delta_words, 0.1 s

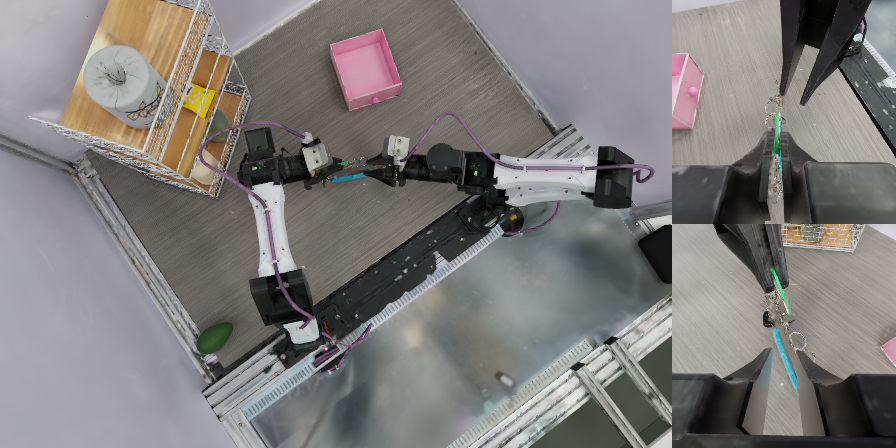R 77 1004 250, -95 27 16, 17 0 99, 26. L 2 978 250, 93 25 25, 27 -3 -96, 3. Camera 1181, 0 99 11, 100 0 0

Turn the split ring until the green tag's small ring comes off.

R right 0 tipaway 0 open 1 L right 0 tipaway 0 close 3
